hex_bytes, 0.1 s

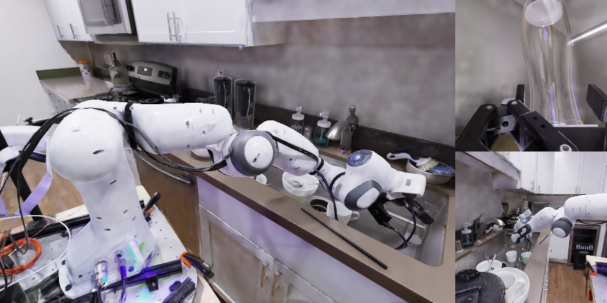R 642 538 553, 77 64 -1, 2 -1 100, 70. Camera 480, -1 47 88, 100 1 0

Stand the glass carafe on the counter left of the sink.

800800800800800800331
